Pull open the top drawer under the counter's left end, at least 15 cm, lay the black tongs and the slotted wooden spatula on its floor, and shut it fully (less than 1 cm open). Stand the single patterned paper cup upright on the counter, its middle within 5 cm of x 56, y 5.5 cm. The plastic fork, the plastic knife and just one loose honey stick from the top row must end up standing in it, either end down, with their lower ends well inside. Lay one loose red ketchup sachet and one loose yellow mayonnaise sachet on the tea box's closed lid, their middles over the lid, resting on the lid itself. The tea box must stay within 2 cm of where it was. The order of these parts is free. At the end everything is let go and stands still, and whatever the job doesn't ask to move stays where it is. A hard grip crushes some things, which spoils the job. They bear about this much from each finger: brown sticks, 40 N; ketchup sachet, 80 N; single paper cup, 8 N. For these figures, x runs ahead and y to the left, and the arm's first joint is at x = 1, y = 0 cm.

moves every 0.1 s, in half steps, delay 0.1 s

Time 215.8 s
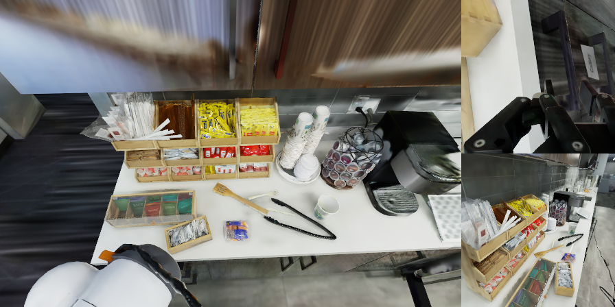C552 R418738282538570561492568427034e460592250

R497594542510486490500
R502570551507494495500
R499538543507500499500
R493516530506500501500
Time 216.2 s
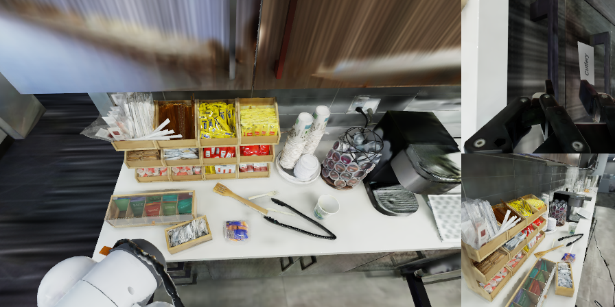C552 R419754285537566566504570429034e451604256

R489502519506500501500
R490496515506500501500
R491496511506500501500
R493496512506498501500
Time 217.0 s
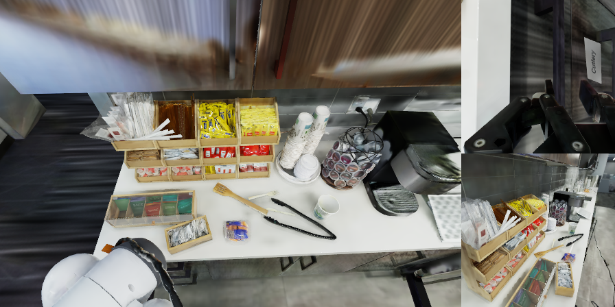C552 R418754287536564568503572430034e450606257

hold
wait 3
R503506506
R507512513
R510524524
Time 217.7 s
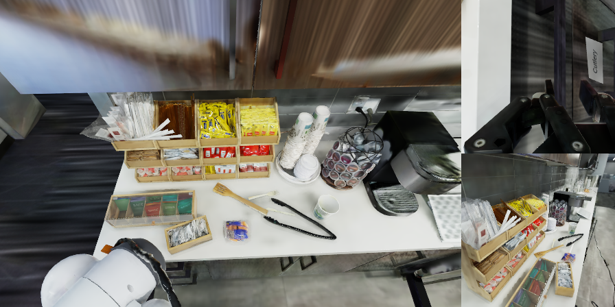C552 R418754288536563569504572431034e449607257

R514534533
R516542534
R516544534
R512540525495502502500
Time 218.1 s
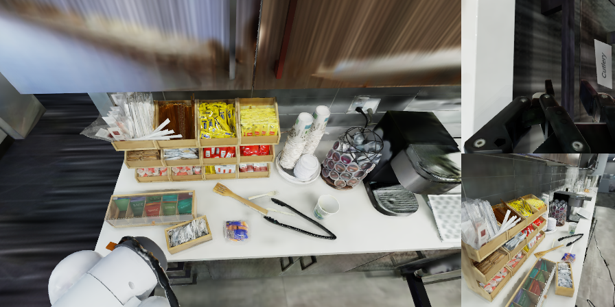C552 R421758293536561570505574433034e449609259

R508536518494502503500
R502526508493502505500
R500518500493502505500
R497514496491502504466
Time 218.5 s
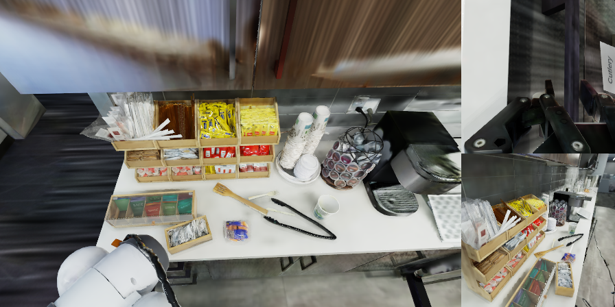C552 R422761296537561570505574433034e448612261

R497510494491502504466
R497510494491502504469
R498504499494502503479
R497502501494502503483
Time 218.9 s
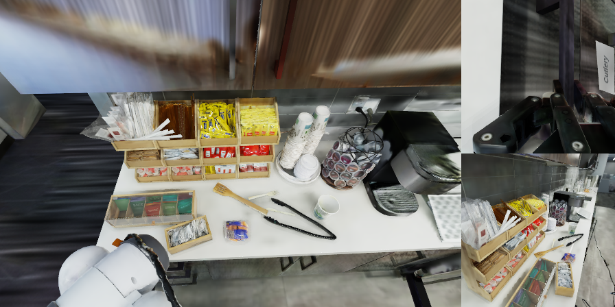C552 R422762295537562570505573432016e448613261

R497502501494502503483
R497502501494502503483
R497502501494502503490
R497502501494502503490
R497502501494502503490
R497502501494502503490
R497502501494502503490
R497502501494502503490
R497502501494502503490
R497502501494502503490
R499502486494502503490
R500502470492502502490
R502502439488504500490
R504500406484504500490
R505500375480506498490
R506500353479504497490
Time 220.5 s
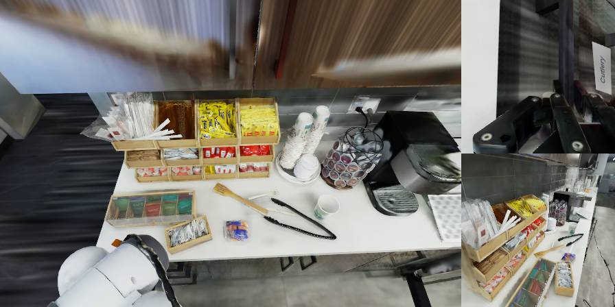C552 R422762291538563568504572431016e447612261

R506500344477504496490
R506500344477504496490
R506500348479504497490
R506498353479504497490
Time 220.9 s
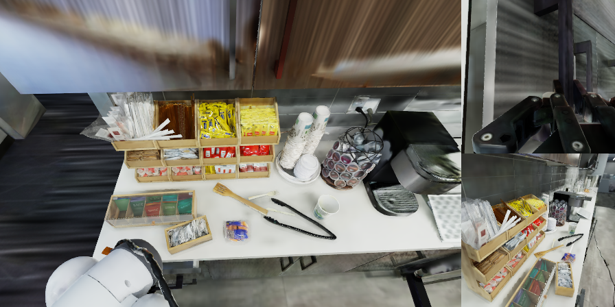C552 R423762273541567562504567426016e446611258

R505498361480502498490
R505498366481502497490
R505496384483502498490
R505496400485502499490
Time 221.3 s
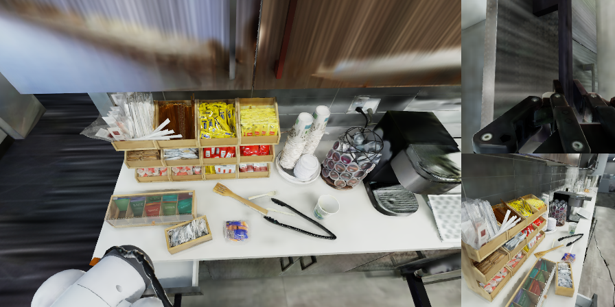C552 R424762260542570558504562422016e444611255

R502496421487502499490
R502496437488502500490
R503496454491502500490
R502496462493502501490
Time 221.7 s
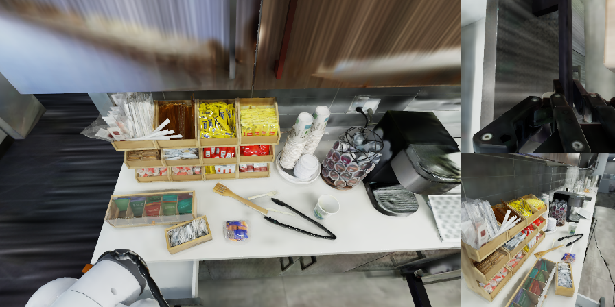C552 R424762251543571556505560420016e442611253

R502496467493502501490
R502496467493502501490
R502496467493502501490
R502496467493502501490
R501496469493502501490
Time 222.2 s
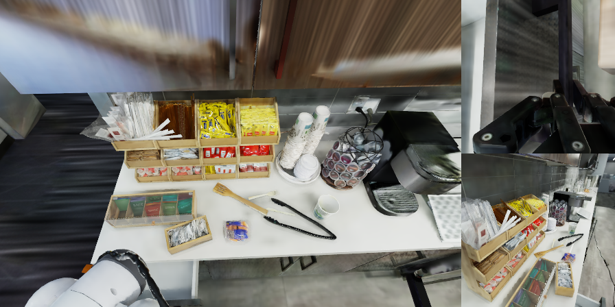C552 R424762251543571555504560420016e442611253

R502496476
R501496487
R501496498
R501496507
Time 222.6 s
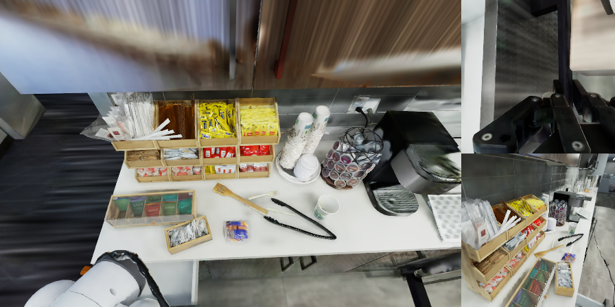C552 R424762246543573553504557418016e442611253

R499496511
R499496511
R499496511
R499496511
R499496511
R499496511
R499496511
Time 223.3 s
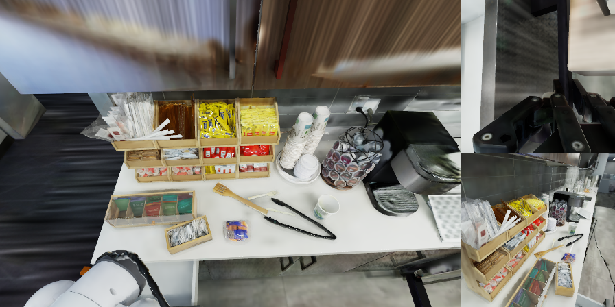C552 R424762246543573552504557418016e442611253

R499496511
R499496511
R499496511
R499496511503498499518
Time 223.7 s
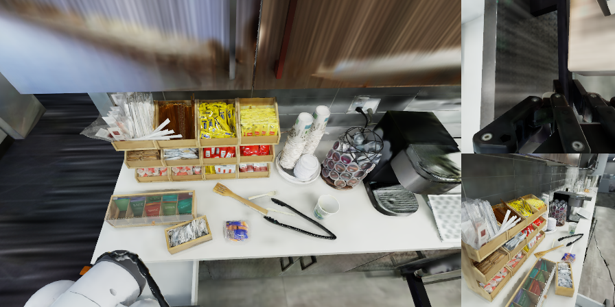C552 R424762246543574552503556418016e442610253

R499496511503498499518
R500496509503498499518
R504500502501498498509
R506504494
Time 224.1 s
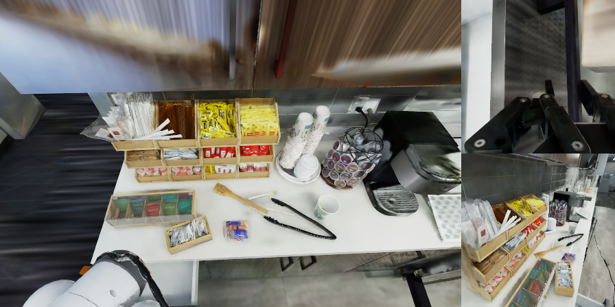C552 R424761248542573553503557418034e443609252

R506506494
R507506495
R507504495
R505504496
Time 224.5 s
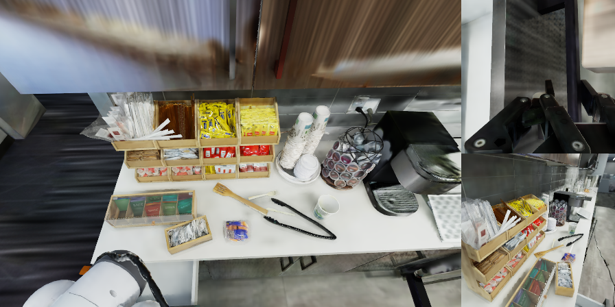C552 R424761248543573553503557418033e443609252

R502504496
R500504496
R495496493
R489488491
R480466487
